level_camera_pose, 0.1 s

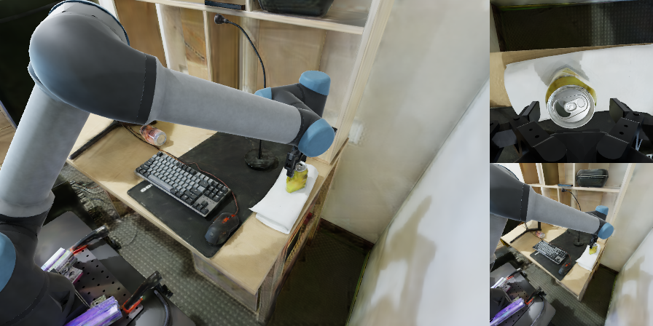R 173 533 591, -1 100 0, -58 0 -81, 85. Camera 649, 1 66 75, 100 -1 0
R543633398499600500442500419085

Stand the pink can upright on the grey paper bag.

R532619396500600500440500420085
